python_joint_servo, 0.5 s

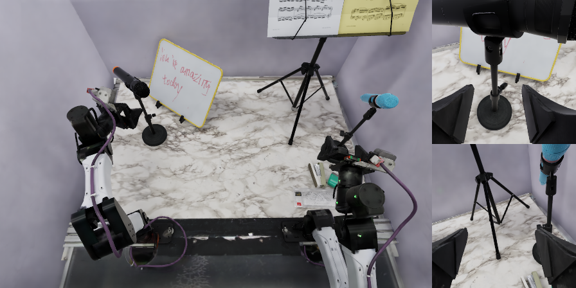R joints 4 7 35 -17 19 8, 188 -339 324, 95 -25 17, -22 -96 -20, 85. L joints 23 68 49 11 47 2, 375 334 270, 91 -41 -11, -40 -91 7, 60. Camera -165 35 949, 50 0 -87, -1 -100 -1
right.servo_j([0.067, 0.122, 0.605, -0.294, 0.327, 0.139])
right.gripper.move(0.085)
left.servo_j([0.399, 1.190, 0.854, 0.184, 0.823, 0.040])
left.gripper.move(0.060)

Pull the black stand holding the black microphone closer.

left.servo_j([0.414, 1.255, 0.950, 0.111, 0.883, 0.136])
